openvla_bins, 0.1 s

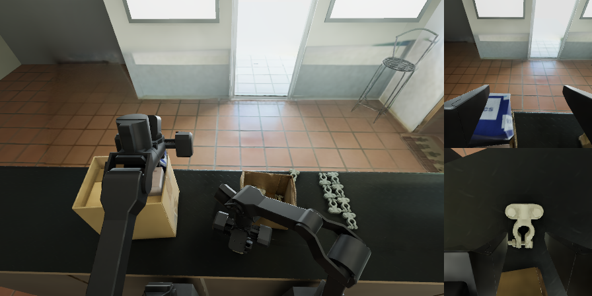R 64 313 742, -3 73 68, -94 -24 22, 44. L -167 -38 599, 1 -43 90, 100 0 -1, 86. Camera 797, -1 -68 -74

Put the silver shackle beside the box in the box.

128 127 129 128 127 127 129 128 128 128 128 128 128 255
